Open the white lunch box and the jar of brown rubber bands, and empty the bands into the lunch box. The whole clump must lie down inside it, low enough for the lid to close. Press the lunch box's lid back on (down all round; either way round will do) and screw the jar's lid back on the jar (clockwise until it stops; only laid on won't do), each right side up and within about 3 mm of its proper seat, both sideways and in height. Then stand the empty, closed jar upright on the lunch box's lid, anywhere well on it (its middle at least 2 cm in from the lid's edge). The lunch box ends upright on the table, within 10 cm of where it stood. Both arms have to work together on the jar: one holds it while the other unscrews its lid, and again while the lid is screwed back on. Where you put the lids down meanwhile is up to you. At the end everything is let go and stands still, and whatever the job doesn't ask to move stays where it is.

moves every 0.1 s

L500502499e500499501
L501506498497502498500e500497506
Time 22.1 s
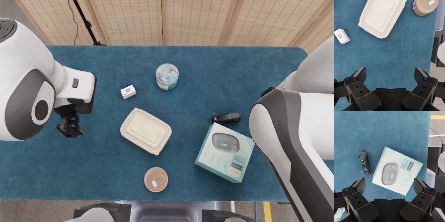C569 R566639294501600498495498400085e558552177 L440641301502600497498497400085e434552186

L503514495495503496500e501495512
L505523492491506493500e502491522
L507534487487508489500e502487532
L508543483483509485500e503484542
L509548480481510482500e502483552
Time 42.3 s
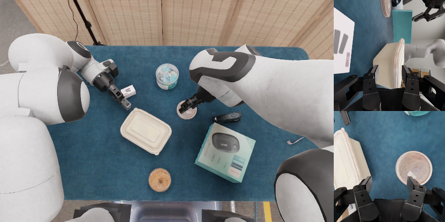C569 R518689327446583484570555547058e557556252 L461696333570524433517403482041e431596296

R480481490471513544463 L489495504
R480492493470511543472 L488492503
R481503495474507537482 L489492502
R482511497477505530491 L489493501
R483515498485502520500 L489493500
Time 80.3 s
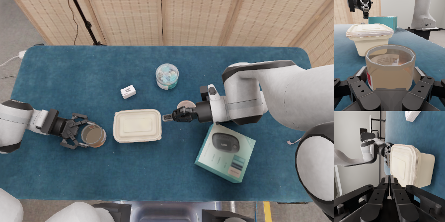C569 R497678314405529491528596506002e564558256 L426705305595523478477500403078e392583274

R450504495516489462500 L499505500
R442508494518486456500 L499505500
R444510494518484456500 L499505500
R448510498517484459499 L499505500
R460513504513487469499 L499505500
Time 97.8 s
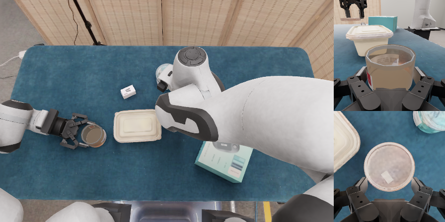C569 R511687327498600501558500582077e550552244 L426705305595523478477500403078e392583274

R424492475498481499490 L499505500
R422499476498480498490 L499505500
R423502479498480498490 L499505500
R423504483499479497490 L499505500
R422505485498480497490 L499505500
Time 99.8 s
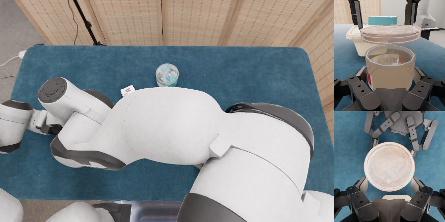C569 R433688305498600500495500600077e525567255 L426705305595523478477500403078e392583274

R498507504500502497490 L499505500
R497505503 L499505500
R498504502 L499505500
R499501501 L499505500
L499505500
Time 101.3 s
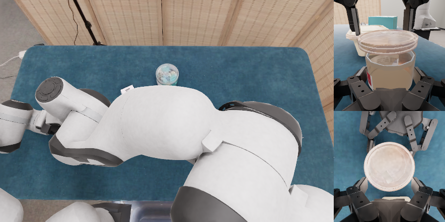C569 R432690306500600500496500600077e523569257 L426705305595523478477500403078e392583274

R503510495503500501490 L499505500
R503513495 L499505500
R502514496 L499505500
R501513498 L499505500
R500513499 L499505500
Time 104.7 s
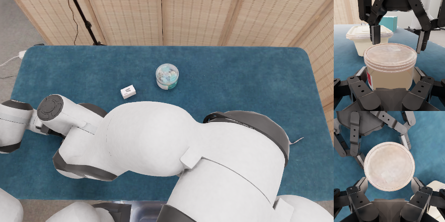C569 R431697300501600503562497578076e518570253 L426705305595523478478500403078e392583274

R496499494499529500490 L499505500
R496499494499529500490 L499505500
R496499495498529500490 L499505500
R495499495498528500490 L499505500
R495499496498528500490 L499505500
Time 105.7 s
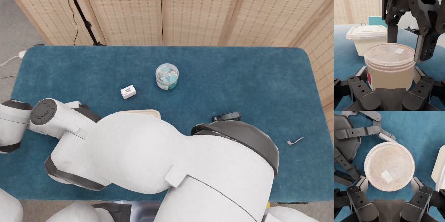C569 R428697298501600503598498522076e514570249 L426705305595523478477500403078e392583274

R494499498497525499490 L499505500
R496499498497518499490 L498505500
R497499499497513499490 L498505500
R497499500497510499490 L498505499
R497499500496509500490 L498505499
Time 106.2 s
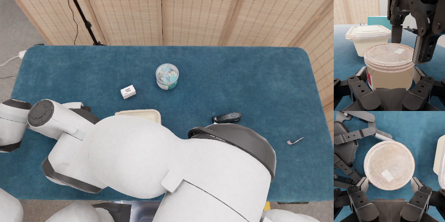C569 R427697297502600503600498510075e513570248 L426705305594523477476501403078e392583274

R498499500496508500490 L498505499
R498499501497507499490 L498505499
R498499502498505499490 L498505499
R499499502498503499490 L498505499
R499499503 L498505499
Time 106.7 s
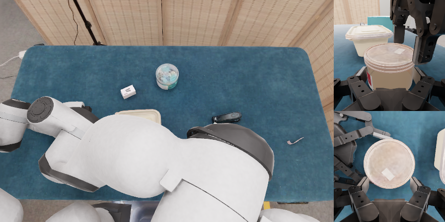C569 R427697297502600500600498503072e513571248 L426705305594523477476501403078e392583274

R499500503 L498505499
R499500503 L498505499
R500500504 L498505499
R500500504501497500490 L498505499
R500500504502497500490 L498505499
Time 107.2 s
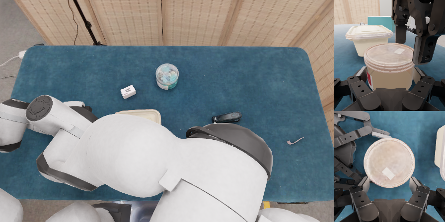C569 R426697296502600499600498500070e513571248 L426705305594523477476501403078e392583274

R501500504502497500490 L498505499
R501500504502496500515 L498505499
R501500504502496500515 L498505499
R501500504502496500515 L498505499
R500499504502495501508 L498505499
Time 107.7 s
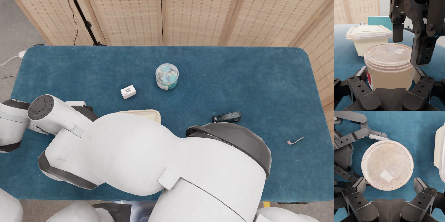C569 R427698297503600499600497499085e512571248 L426705305594523477476501403078e392583274

R498497501501495501500 L498505499
R498496500501495501500 L498505499
R498496499501496501500 L498505499
R498497498501497501500 L498505499
R499498497 L498505499
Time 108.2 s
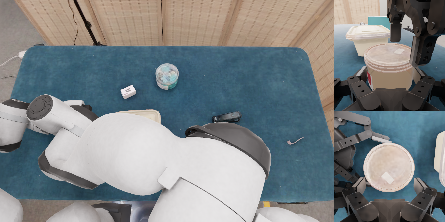C569 R427697298503600500600497503085e512572248 L426705305594523477476501403078e392583274

R499498497 L498505499
R500498496 L498505499
R501492495 L498505499
R501485495 L498505499
R507470493 L498505499
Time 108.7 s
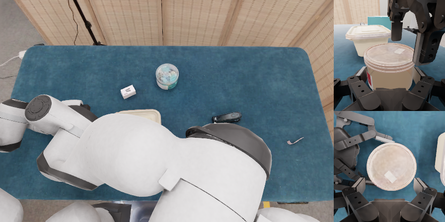C569 R425696298502600501600498504085e513570247 L426705305594523477476501403078e392583274

R514457492 L498505499
R537447490 L500499499
R557442488498501498500 L501493500
R576440486497502498500 L505475500
R587441484497502498500 L509458501
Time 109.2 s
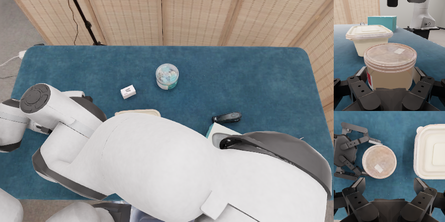C569 R436678299501600503600499504085e524560241 L426704305594524477476501403078e393581273

R594444481497504499500 L518438503
R596448478497506499500 L528421503
R599456476497511499500 L549422504498497499490
R600462475497514500500 L565430504498497498490
R601470475498519500500 L581449503497497498490
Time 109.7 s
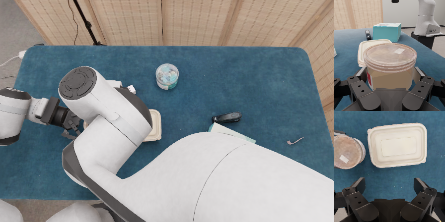C569 R466661296502600502600498494085e546547223 L436688311594525479478503402078e401570268

R602475475498522501500 L589466503497497499490
R602479475498525502500 L582480502497497500490
R600481475498528502500 L571486500497497500490
R590483475498527502500 L547491497497497499490
R579484475498524502500 L527495495497497499490
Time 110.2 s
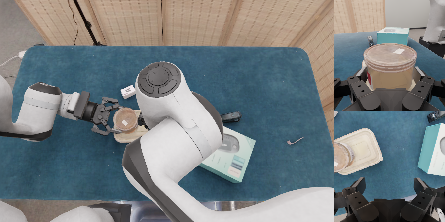C569 R501653293501600501594499467085e564545203 L462686313595525480478502402078e411565268

R558488478498519502500 L511496495497496499490
R541491481499515502500 L505497495497496499490
R524495484499510501500 L504498496498497498490
R512498487498507501500 L504499496498498498490
R506500489497504500500 L504501496498498498490
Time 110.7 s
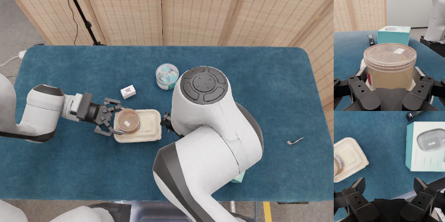C569 R513650289500600502590501456085e571548191 L463687313595526481480501402078e412565268

R504501491497504500500 L504504496498498498490
R504501491497504500500 L504503496498498498490
R504501492497504500500 L504503496
R503500493498503501500 L504503496
R502499495 L504502496
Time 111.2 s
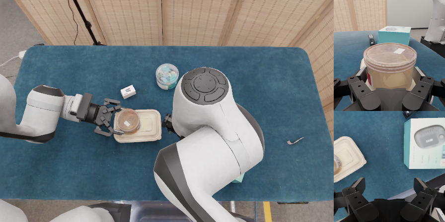C569 R513651288500600500588500453085e572548190 L463687313595526481480501402078e411565269

R501499497 L504502496
R501499498 L504502496
L504502496
L504502496
L504502496
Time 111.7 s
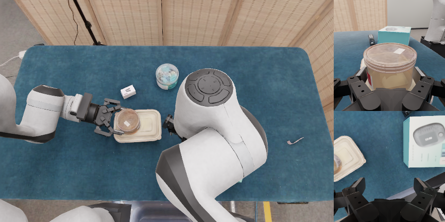C569 R514651287499600500588501452085e572549189 L463687313595526481481501402078e411565269

L505502496
L505502496
L505502496
L505502496
L505502496
L505502496
L505502496499499499514
L505502496499499499507
L505502496499499499507
L505501496
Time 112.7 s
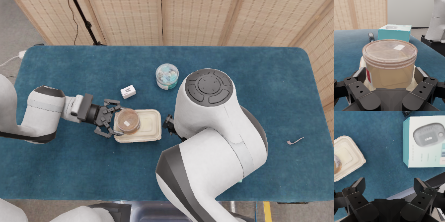C569 R514651287499600500588501452085e572549189 L463689313595526482481500402085e411566269

L500493497
L494488500
L480484503
L470481505
L458476507
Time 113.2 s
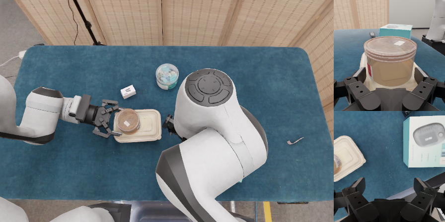C569 R514651287499600500588501452085e572549189 L460690314595526483483500401085e410567270

L451471506
L447462506
L447455505499502498500
L458456503498502498500
L468461501497502499500
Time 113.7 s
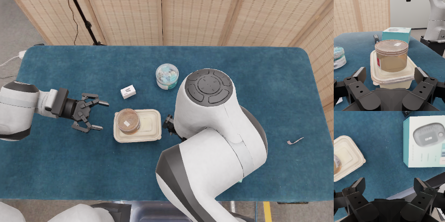C569 R514651287499600500588501452085e572549189 L443682318596525485484503401085e406566266

L482470498497503499500
L491478495497503499500
L495482494497503499500
L496484493496503499500
L496484493496503499500
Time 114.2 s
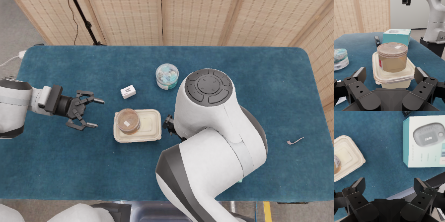C569 R514651287499600500588501452085e572549189 L441679318596525485483503401085e406565265

L496484493497503499500
L496486495498502500500
L496490497
L497494498
L499498499
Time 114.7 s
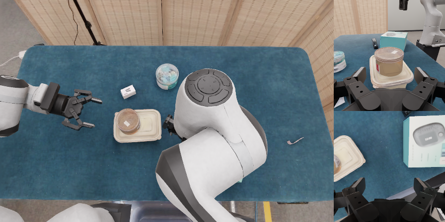C569 R514651287499600500588501452085e572549189 L439675317595524482481500402085e406564264

hold
L501502499
L502502499
L502502499
L502502499
L501502499
L501502500
hold
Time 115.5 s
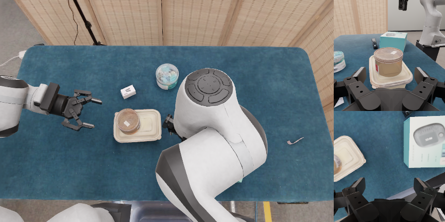C569 R514651287499600500588501453085e572549189 L439675316595524482481500402085e407563263

hold
hold
hold
hold
hold
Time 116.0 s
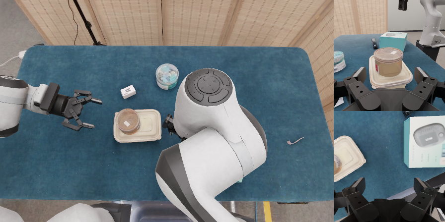C569 R514651287499600500588501453085e572549189 L439675316595524482481500402085e407564263

hold
hold
hold
hold
hold
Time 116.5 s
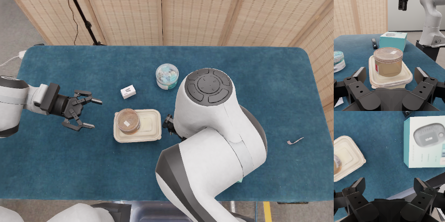C569 R514651287499600500588501453085e572549189 L440675316595524482481500402085e406564264

done
